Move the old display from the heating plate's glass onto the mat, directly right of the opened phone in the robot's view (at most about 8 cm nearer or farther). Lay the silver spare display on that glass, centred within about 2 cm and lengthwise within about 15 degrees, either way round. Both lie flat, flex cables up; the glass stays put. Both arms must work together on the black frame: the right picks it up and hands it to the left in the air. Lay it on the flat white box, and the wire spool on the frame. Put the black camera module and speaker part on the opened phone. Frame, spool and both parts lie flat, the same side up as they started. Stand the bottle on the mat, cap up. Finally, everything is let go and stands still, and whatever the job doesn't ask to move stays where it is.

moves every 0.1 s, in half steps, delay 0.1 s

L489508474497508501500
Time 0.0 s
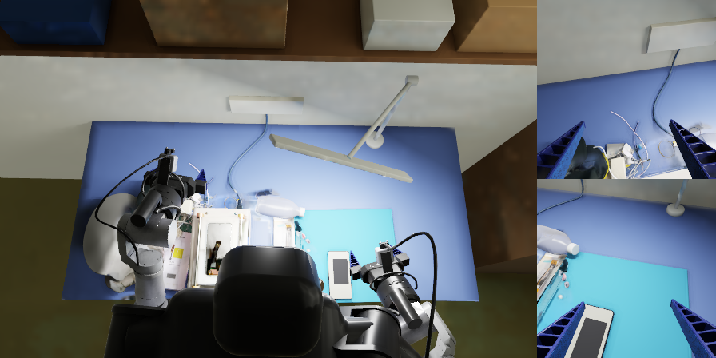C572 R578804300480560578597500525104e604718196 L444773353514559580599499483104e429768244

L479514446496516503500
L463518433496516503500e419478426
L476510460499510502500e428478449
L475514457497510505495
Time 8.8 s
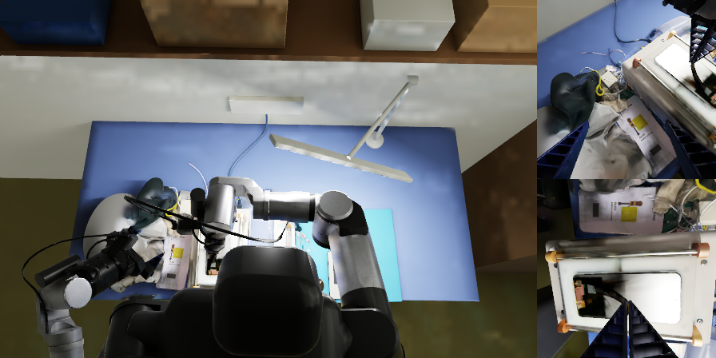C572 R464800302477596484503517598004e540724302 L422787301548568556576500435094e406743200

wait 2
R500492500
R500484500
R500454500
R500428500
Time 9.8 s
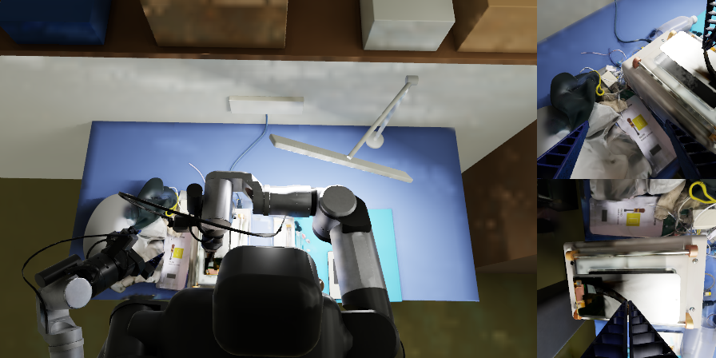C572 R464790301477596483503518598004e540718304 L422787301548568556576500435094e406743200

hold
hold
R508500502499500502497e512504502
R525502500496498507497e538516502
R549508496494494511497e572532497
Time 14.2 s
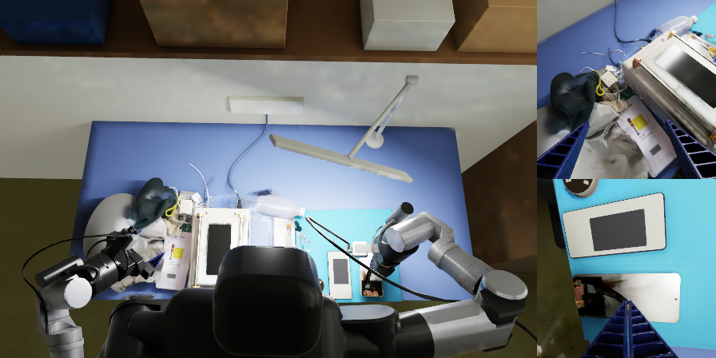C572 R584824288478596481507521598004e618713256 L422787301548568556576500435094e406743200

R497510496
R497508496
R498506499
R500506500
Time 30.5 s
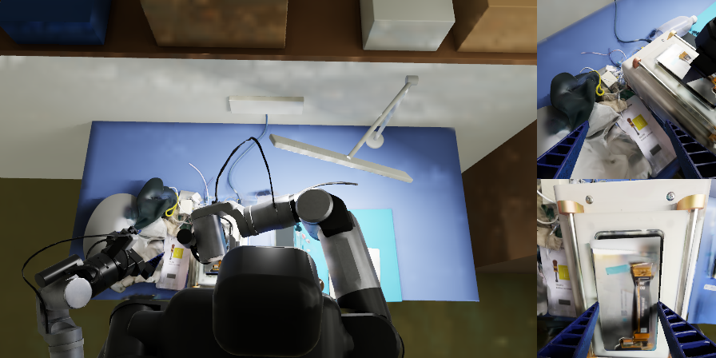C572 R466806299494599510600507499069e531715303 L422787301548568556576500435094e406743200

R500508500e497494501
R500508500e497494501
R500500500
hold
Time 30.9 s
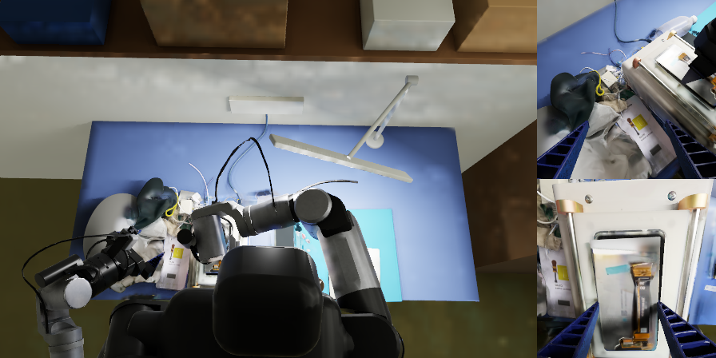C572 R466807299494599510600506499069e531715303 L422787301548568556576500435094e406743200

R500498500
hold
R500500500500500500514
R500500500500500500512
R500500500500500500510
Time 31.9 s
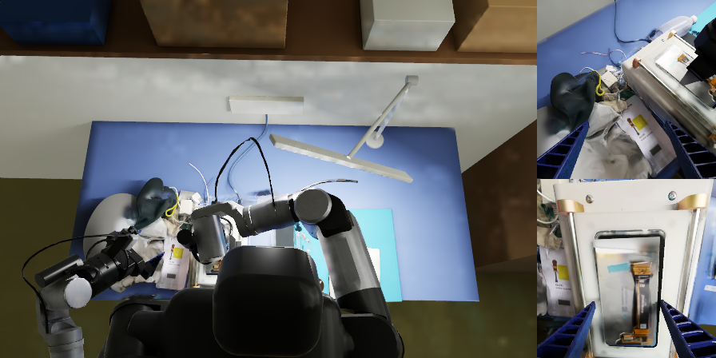C572 R469802299491599509600509499079e539711305 L422787301548568556576500435094e406743200

R556408509500500521500
R563416504500498525500
R571420506499498527505
R569420502501498528505
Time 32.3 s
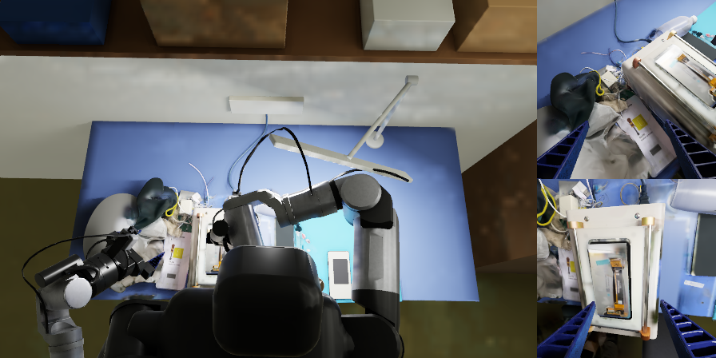C572 R481787301477597510597524499081e557705307 L422787301548568556576500435094e406743200

R540452501501500516500
R510486494
R497498496
hold
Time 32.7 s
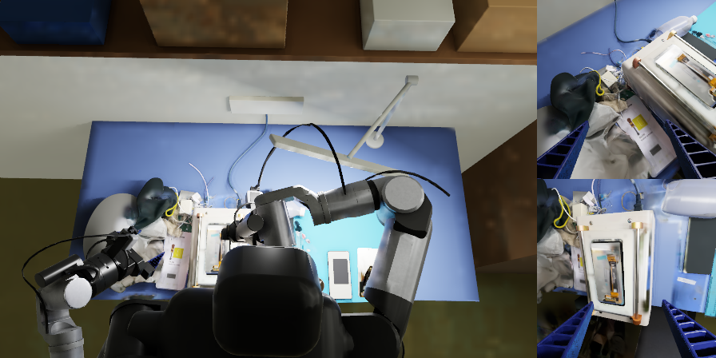C572 R486781301470595510595530499083e571702306 L422787301548568556576500435094e406743200

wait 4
R514522512500500496500e503508499
R554580540502504483500e509530496
R611648560505508469500e516552490
R656682552503506459500e522564484
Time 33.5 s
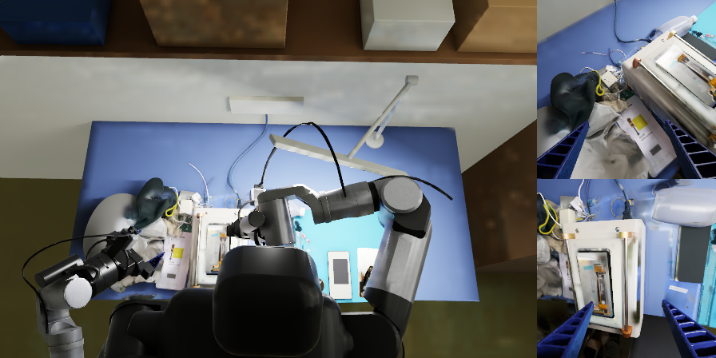C572 R496795309480597513598520498083e573706305 L422787301548568556576500435094e406743200

R666668533501502460500e523560483
R623612515500500470500e515540488
R557548503500500487500e505516494
R512510502
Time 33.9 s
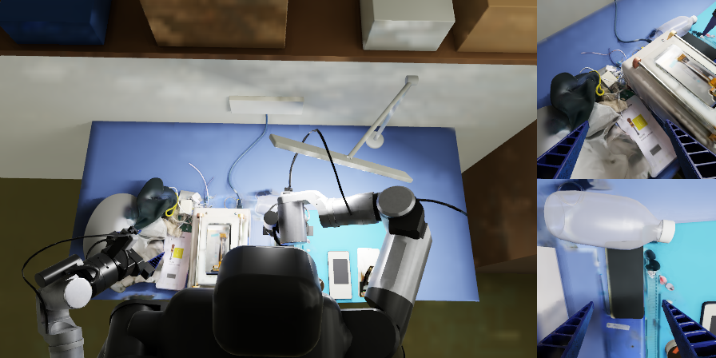C572 R520819313500599514600500498083e575715302 L422787301548568556576500435094e406743200

hold
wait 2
R499512502497500496500
R495524504496500495500
R494530503495500497500
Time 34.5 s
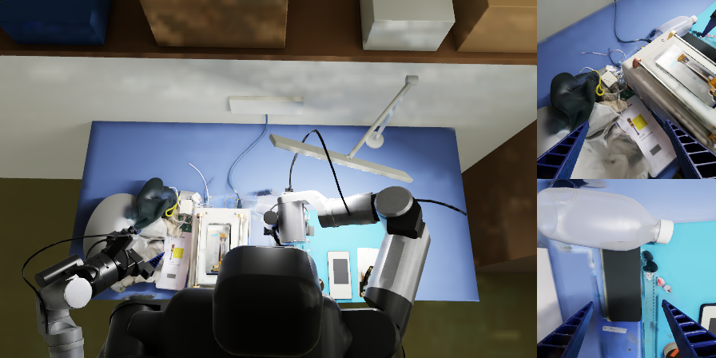C572 R519822313501599512600499499083e573717303 L422787301548568556576500435094e406743200

R496530503493500496500
R496530503494500495500
R495530504494500495500
R497526501495500497500
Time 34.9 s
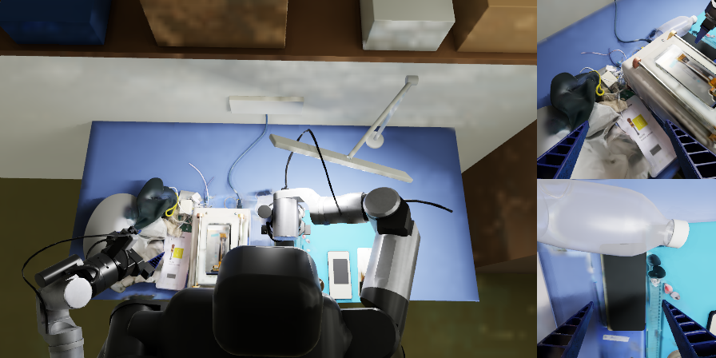C572 R518827314504600508600496499083e569720303 L422787301548568556576500435094e406743200

R498526504496500498500
R497530501
R497530501496500498500
R500524500
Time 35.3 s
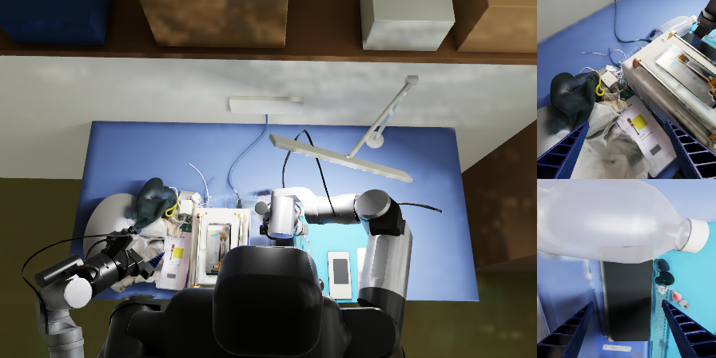C572 R517832314505600505600495500083e566723302 L422787301548568556576500435094e406743200

R502520501
R503516499
R503512499
R501508498
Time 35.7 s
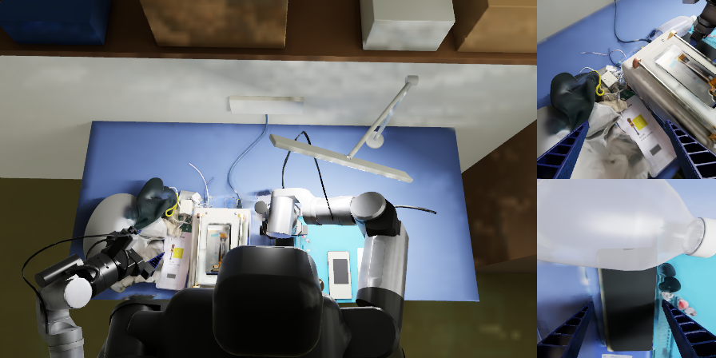C572 R518835314505600505600495500083e564725302 L422787301548568556576500435094e406743200

R501504498
R500502500501500498460
R500502500501500498460
R503500499500500500460
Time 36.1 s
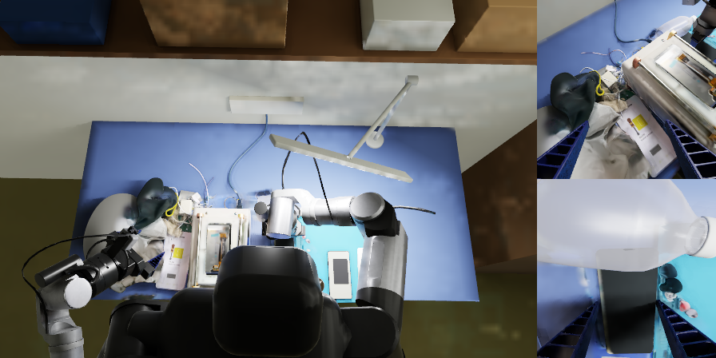C572 R517836314505600505600495500065e564726302 L422787301548568556576500435094e406743200

R502500501500500500460
R502500501500500500460
R498500499500500500460
R500478487
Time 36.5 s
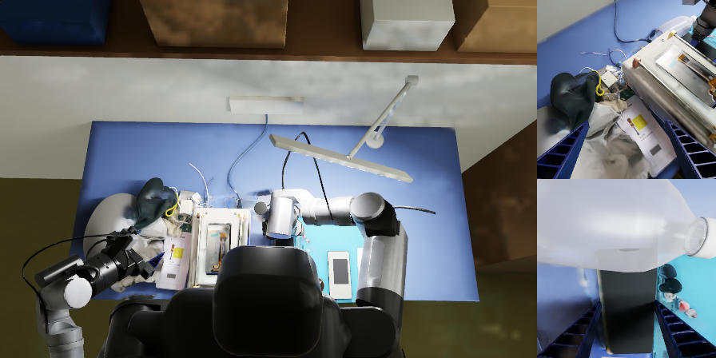C572 R518836314505600505600495500065e565725302 L422787301548568556576500435094e406743200

R501456473
R496450482500516500490
R491456491500532500490
R492460498502536501490
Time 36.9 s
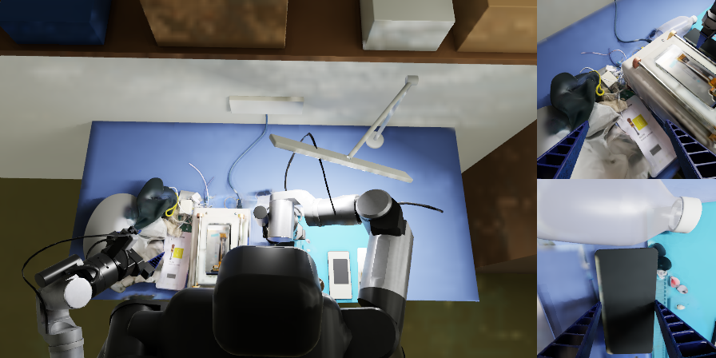C572 R518827310507600504599494487065e567722303 L422787301548568556576500435094e406743200

R492462498502536501490
R492464498500536500490
R492464498499536502490
R493464501502536501490
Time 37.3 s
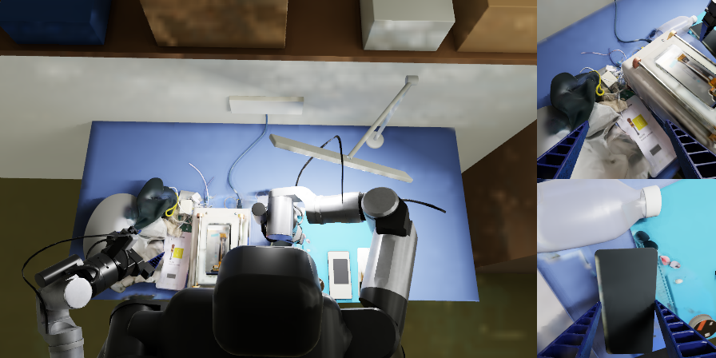C572 R516821309507600502592494461065e569719303 L422787301548568556576500435094e406743200

R493464501502536501490
R492464498500534500490
R494464499500536500490
R491462500502536501490
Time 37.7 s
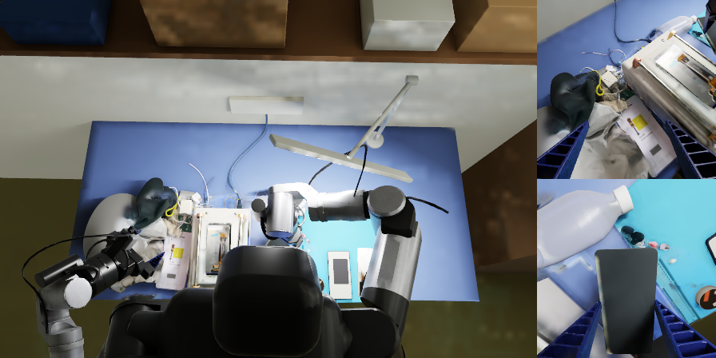C572 R515814308508600500578494438065e571717303 L422787301548568556576500435094e406743200

R494462499502536501490
R492464498501536503490
R494464499501536503490
R494464499500536500490
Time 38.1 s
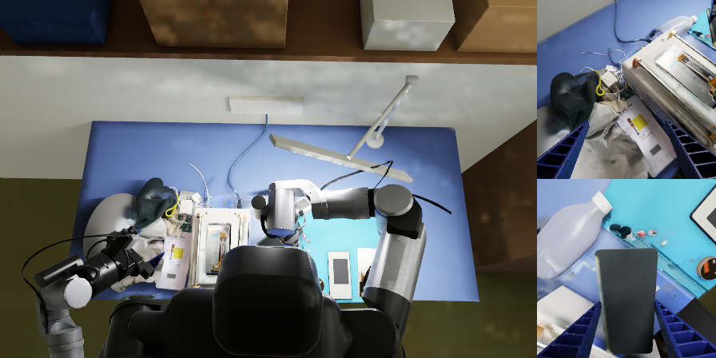C572 R514806308508600498556494417065e573714304 L422787301548568556576500435094e406743200

R492464498500536500490
R493476501502520501490
R498490504
hold
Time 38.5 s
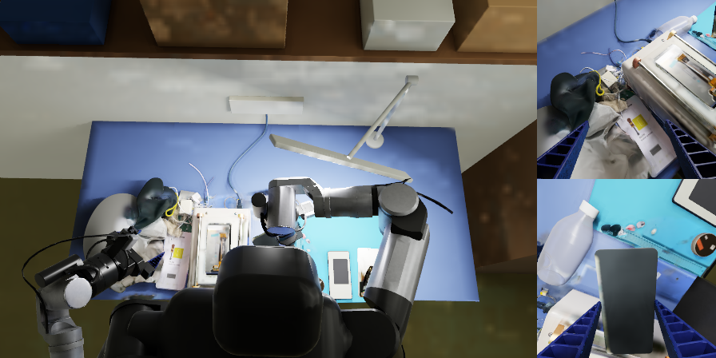C572 R513803307507600497545494411065e574712304 L422787301548568556576500435094e406743200

hold
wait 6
L531504501498506499500
L561508500499512497500
L576508501500516496500
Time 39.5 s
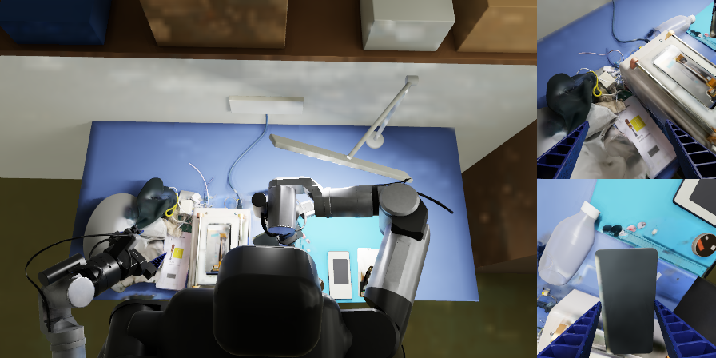C572 R513802308507600498545495411065e574712304 L430789301551568553573499431094e406744201

L573510502500514496500
L576508501500514496500
L576508501500514496500
L576508501500514496500
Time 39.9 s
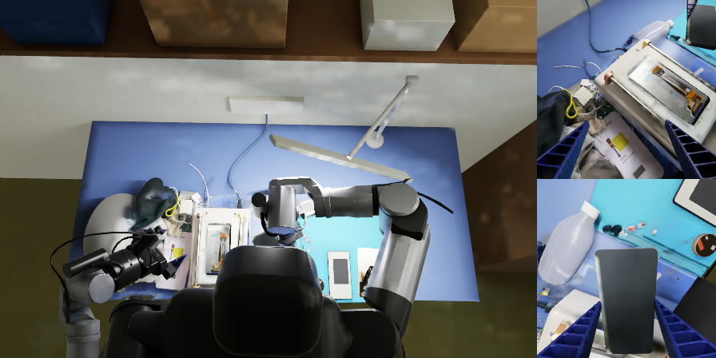C572 R513802308507600498545495411065e574712304 L444791301558566548566497425094e407747204

L576508501500516496500e496512520
L574508501500516496500e495512522
L572506500502514496500
L575504499500514496500
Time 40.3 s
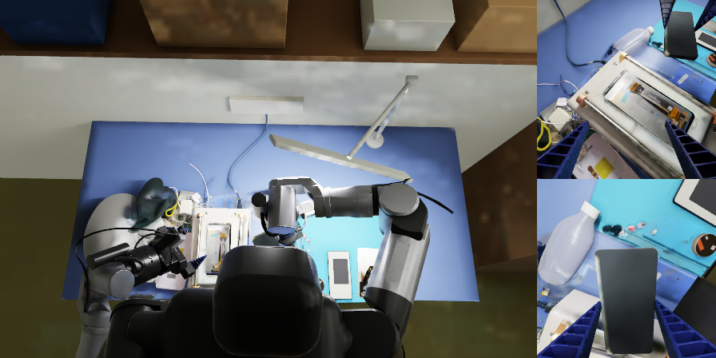C572 R513802308507600498545495411065e574712304 L457793301563565542559496419094e408751208

L577504500500514496500
L574502496501514498500
L577496491501512498500
L575494490501512498500
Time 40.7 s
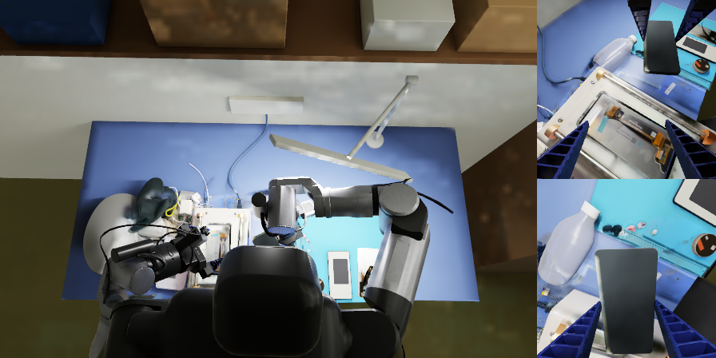C572 R513802308507600498545495411065e574712304 L472794300567564537551495414094e411755213

L575490487502510501500e519520519
L572488484503508504500
L568484482503506504500
L547488488
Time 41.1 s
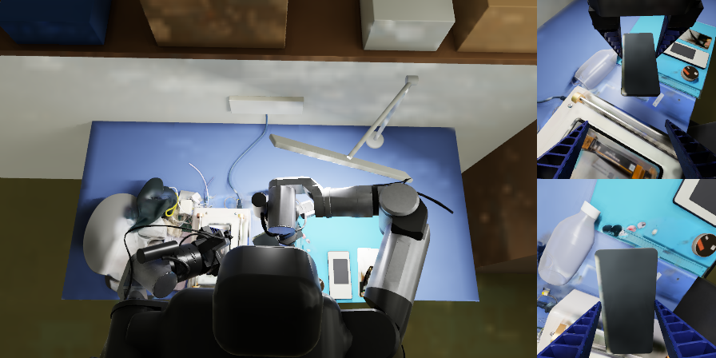C572 R513802308507600498545495411065e574712304 L485792298567566534547497412094e415759216

L534502500
L529516506502502501500
L528518508
L524512506
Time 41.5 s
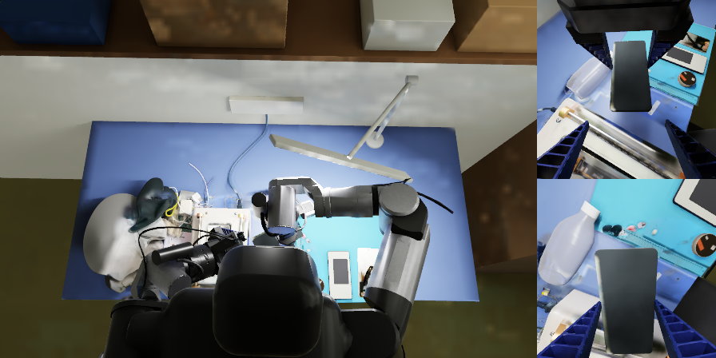C572 R513802308507600498545495411065e574712304 L491794298567566534546498411094e419762218

L518510505e496504516
L514508503e490502515
L510510503
L510508503
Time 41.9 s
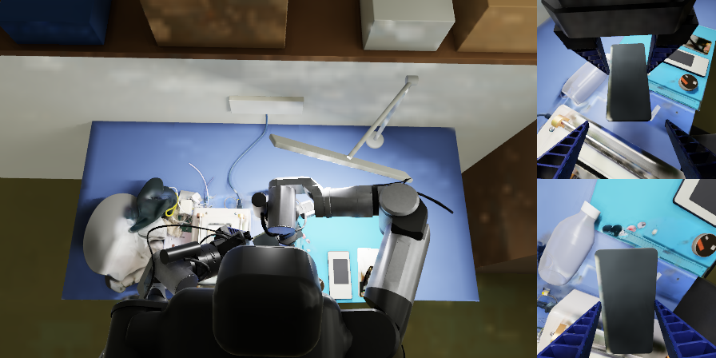C572 R513802308507600498545495411065e574712304 L494796299567566534546498411094e420762219

L512508504
L512506504
L510504503e491502513
L505502503e489500512
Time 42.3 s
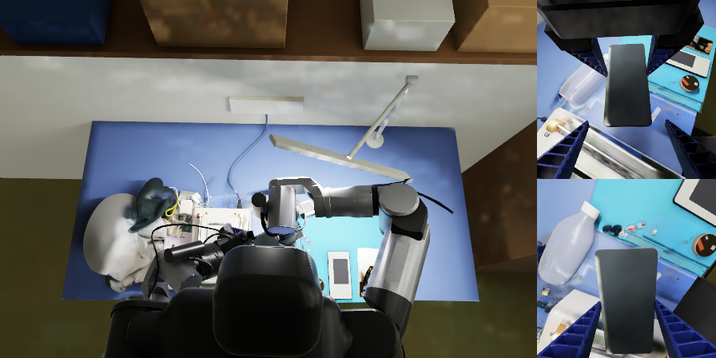C572 R513802308507600498545495411065e574712304 L497797300568565534546498411094e421763220

hold
hold
hold
L509510505499500502487
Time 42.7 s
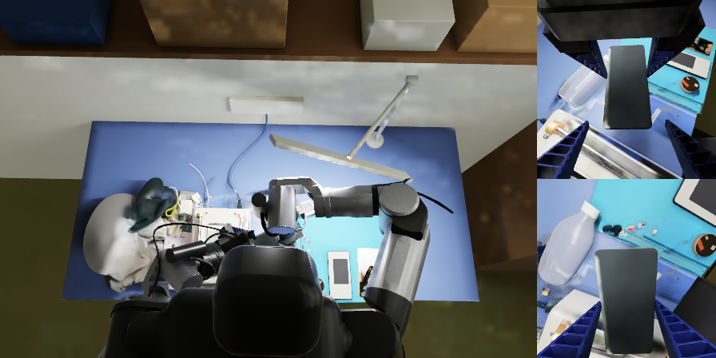C572 R513802308507600498545495411065e574712304 L497797300568566534546498411094e420763222

L516516508499500502487
L521514507500502500492
L517512507
L512510507e493502512
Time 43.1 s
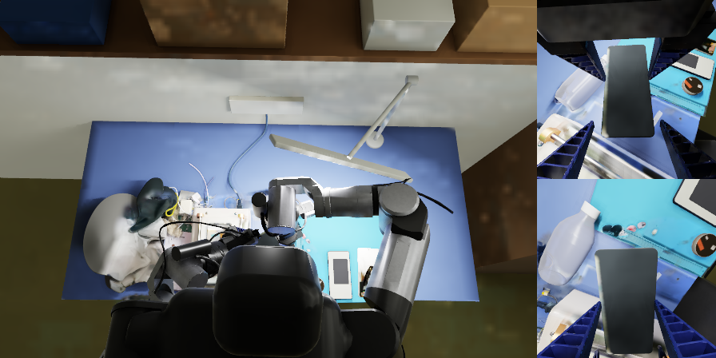C572 R513802308507600498545495411065e574712304 L500800301567566533546498411081e421764223

L511508506e489500512
L507510504
L510508503
L510508503
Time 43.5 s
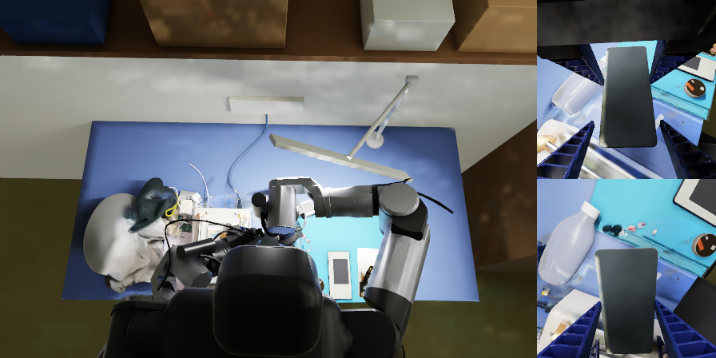C572 R513802308507600498545495411065e574712304 L501802302567566533546499411081e421765225

L510504503
L504502502500498500460e492498507
L502500501500498500460e490498506
L500500500502502501460
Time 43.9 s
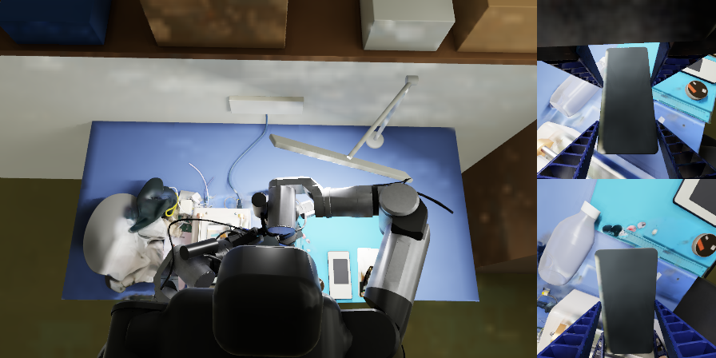C572 R513802308507600498545495411065e574712304 L503802302567566534546498411065e421765226

L500500500502502501460
L500500500502502501460
L500500500500500500460
hold
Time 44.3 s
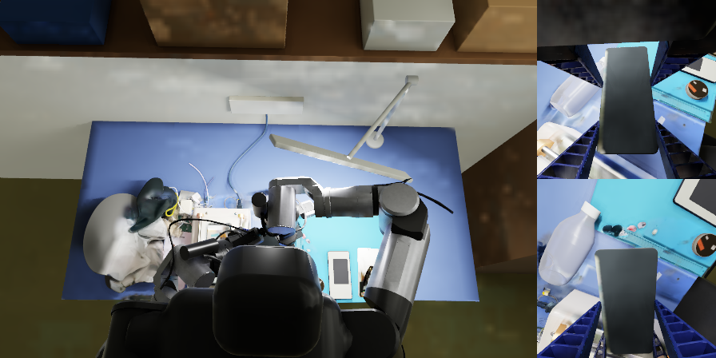C572 R513802308507600498545495411065e574712304 L503802303567566534546499411065e420765227

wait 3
R501500498500500500515
R501500498500500500515
R500500500500500500513
hold
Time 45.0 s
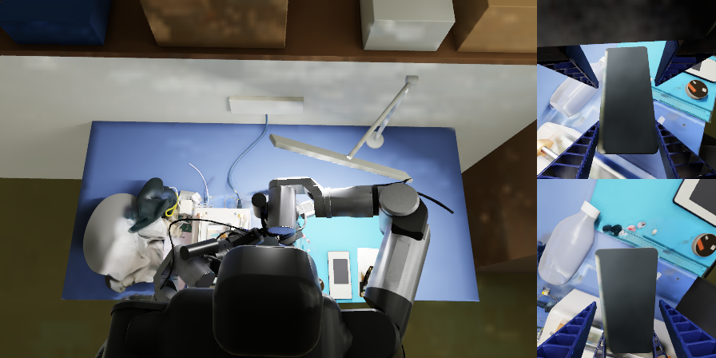C572 R513802308507600498545495411078e574712304 L503802302567566534546499411065e420765227

hold
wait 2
R506486497500500500509
R514470496500500500509
R515462497500500500513
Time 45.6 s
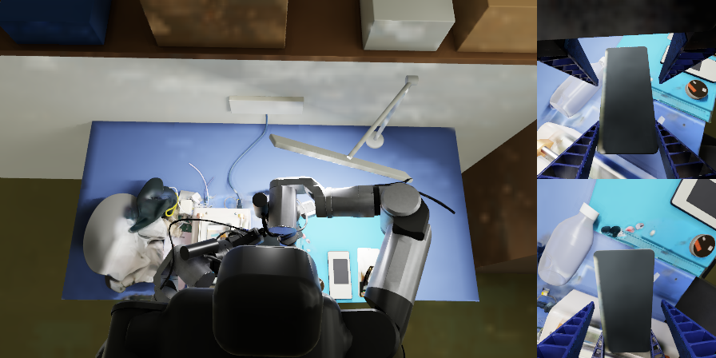C572 R515799307508600497545494411088e575710303 L503802302567566534546499411065e420765227

R514462498500500500509
R507476499500500500505
R500490500
hold
